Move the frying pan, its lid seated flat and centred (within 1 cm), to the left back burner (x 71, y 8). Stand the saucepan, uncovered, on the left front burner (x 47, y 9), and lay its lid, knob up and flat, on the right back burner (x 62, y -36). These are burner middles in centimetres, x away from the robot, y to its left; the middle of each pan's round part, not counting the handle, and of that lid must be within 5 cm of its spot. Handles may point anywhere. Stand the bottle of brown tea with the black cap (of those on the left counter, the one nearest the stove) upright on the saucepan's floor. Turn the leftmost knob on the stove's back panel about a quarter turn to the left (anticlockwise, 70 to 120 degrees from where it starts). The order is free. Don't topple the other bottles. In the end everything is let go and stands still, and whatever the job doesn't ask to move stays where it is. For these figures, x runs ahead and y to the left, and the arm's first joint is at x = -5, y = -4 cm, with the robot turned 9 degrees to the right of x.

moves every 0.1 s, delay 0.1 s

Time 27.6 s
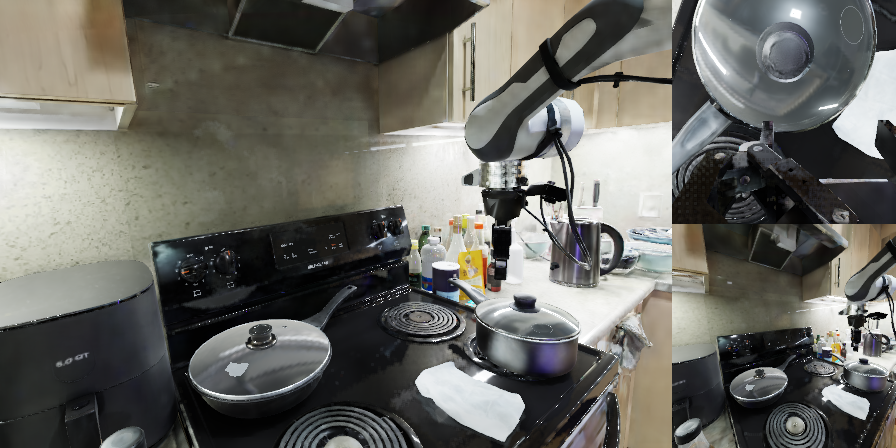C509 R580557410499600499459499409074e607454300

R512497489501492498500
R506498492501495498500
R504498494502497499500
R504498495
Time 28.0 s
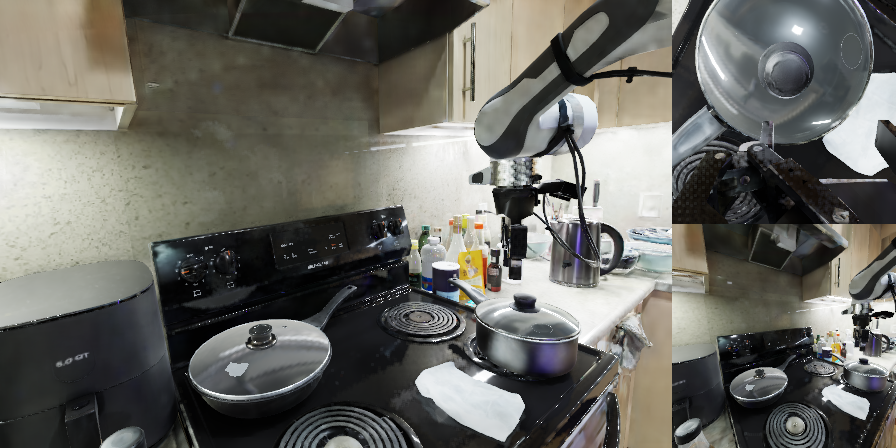C509 R583557408499600498467498405074e608454297

R504498495
R504497495
R503497497
R502498498
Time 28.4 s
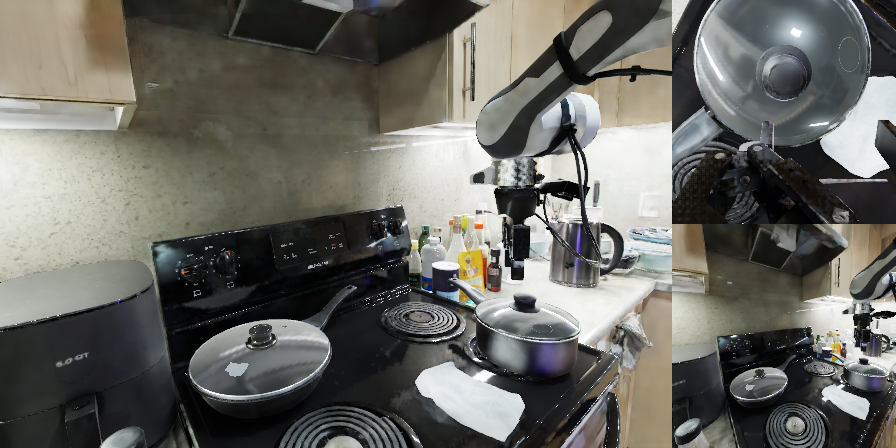C509 R584556407499600498468498405074e608454296

hold
R499501502
R499502503
R500502503
